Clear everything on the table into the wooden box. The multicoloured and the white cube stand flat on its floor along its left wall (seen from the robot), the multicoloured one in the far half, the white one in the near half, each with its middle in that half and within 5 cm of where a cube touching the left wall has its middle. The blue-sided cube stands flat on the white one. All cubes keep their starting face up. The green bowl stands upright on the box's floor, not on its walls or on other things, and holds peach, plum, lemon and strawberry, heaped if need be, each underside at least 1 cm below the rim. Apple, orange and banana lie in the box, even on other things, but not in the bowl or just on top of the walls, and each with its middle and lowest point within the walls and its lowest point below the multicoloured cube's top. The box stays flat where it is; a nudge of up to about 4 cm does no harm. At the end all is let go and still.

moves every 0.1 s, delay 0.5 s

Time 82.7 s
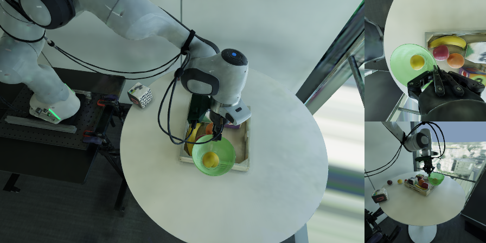C558 R531684344497598483517517597004e425576390

R531512521498492500496
R528521518497493500496
R521531509497496500496
R515536503497498500496
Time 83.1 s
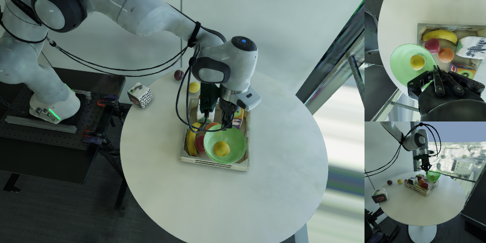C558 R540682354499598482508518598004e429580393

R511528497
R510525494
R510521494498500498496
R509519494498500497496
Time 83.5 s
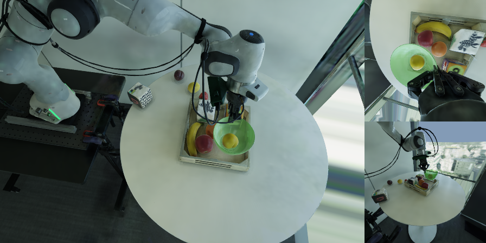C558 R547685363500598483500517598004e433587395

R509517493498500496496
R508515493499500496496
R507512494499501496496
R506511494499501496496
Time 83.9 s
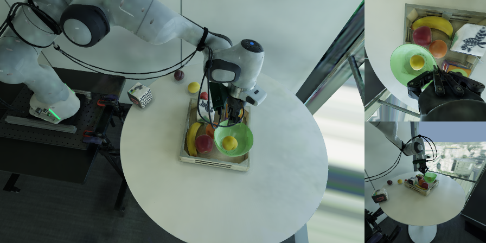C558 R548695365497598482498518598004e436593395

R505510495499501496496
R504511496499501496496
R503511496499501497496
R503509496499501497496
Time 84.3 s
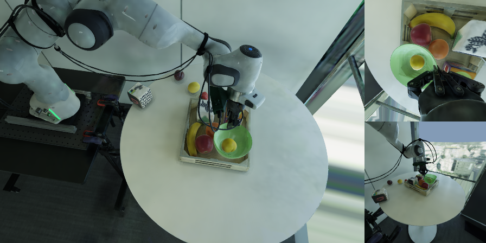C558 R549700365497598481497518598004e437596395

R504506496499501497496
R504503496499501496496
R505502496499501496496
R505502496499501496496
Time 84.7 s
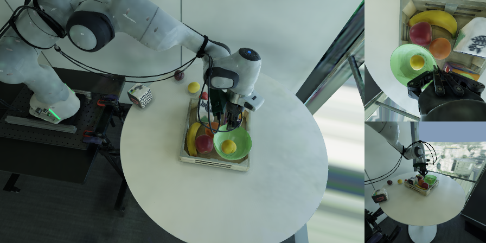C558 R549702364497598481497519598004e438597395

R504502496499501496496
R502502497499501497496
R500501498
hold
